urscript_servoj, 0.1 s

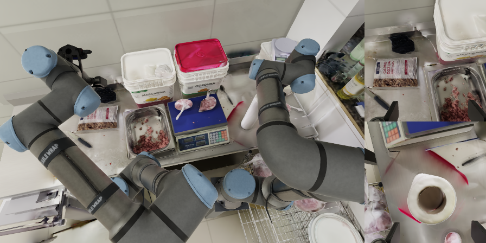R joints -107 -86 -109 -71 95 -103, 411 -491 327, 9 6 -99, 99 -7 9, 88. L joints -45 -52 -110 -86 71 41, 368 306 516, 47 2 -88, 0 -100 -2, 88. Camera -167 -18 1122, 50 -3 -87, -8 -100 -1
servoj([-1.8676, -1.4929, -1.9095, -1.2396, 1.6515, -1.7976]) # right
rq_move(0) # right
servoj([-0.7840, -0.9162, -1.9285, -1.4961, 1.2422, 0.7199]) # left
rq_move(0) # left

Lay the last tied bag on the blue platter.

servoj([-1.9179, -1.6106, -1.8649, -1.1641, 1.6640, -1.8302]) # right
rq_move(1) # right
